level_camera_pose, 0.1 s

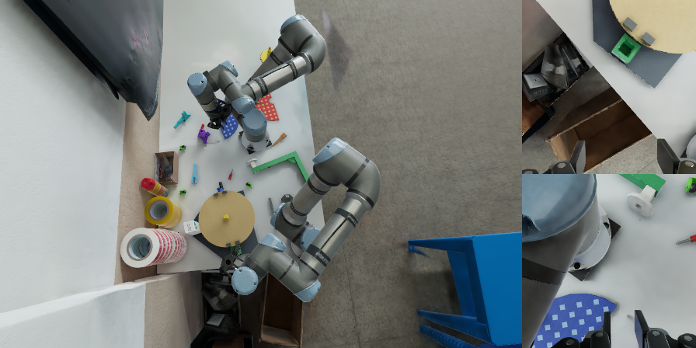R -182 1232 581, 20 97 -11, -48 0 -88, 25. L -48 1158 -83, 0 100 1, 58 -1 82, 66. Camera 1429, 0 96 26, 100 0 0
R454808395520597489452500412025 L488789229500600501558499582066

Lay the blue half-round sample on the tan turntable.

R455809401519597488446500416025
